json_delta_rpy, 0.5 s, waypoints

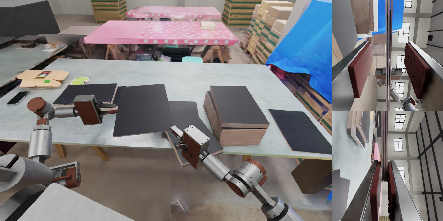R 484 150 286, 52 85 -1, 1 1 100, 5. L 515 471 278, 47 -88 0, 1 0 100, 31. Base. Head 21 41. Camera 56 23 776, 71 27 -65, 36 -93 0

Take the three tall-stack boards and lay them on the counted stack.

{"right": {"position": {"x": 0.0, "y": -0.1, "z": -0.2}, "rotation": {"roll": -0.1, "pitch": 0.0, "yaw": 0.0}, "grip": 0.00}, "left": {"position": {"x": 11.8, "y": -22.5, "z": 0.0}, "rotation": {"roll": -0.2, "pitch": -0.2, "yaw": -0.1}, "grip": 0.00}, "head": {"pan": -0.1, "tilt": -0.1}}
